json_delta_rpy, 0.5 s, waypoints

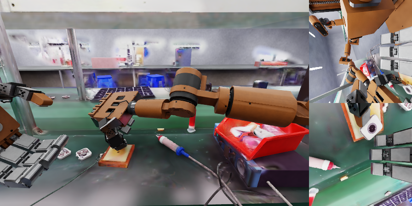R 536 122 45, 10 -41 -91, -99 -10 -7, 37, tips -135 -51 132, -144 -103 129, -111 -122 127, -89 -148 114. L 357 240 224, -13 -93 35, -56 -22 -80, 69, tips -131 54 133, -163 133 128, -137 160 128, -111 184 116. Base. Camera 72 1 364, 94 0 -35, 0 -100 0

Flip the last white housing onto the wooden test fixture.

{"right": {"position": {"x": -5.4, "y": 1.4, "z": 0.3}, "rotation": {"roll": 0.7, "pitch": 1.4, "yaw": -0.7}, "grip": 0.31, "thumb": {"thumb_x": 0.6, "thumb_y": 0.3, "thumb_z": 0.5}, "index": {"index_x": -0.6, "index_y": -0.5, "index_z": 0.2}, "middle": {"middle_x": 0.4, "middle_y": 0.4, "middle_z": -0.1}}, "left": {"position": {"x": -0.1, "y": 0.0, "z": 0.0}, "grip": 0.56, "index": {"index_x": -0.4, "index_y": 0.4, "index_z": 0.0}, "middle": {"middle_x": -0.1, "middle_y": 0.1, "middle_z": 0.0}, "ring": {"ring_x": -0.5, "ring_y": 0.5, "ring_z": -0.1}}}
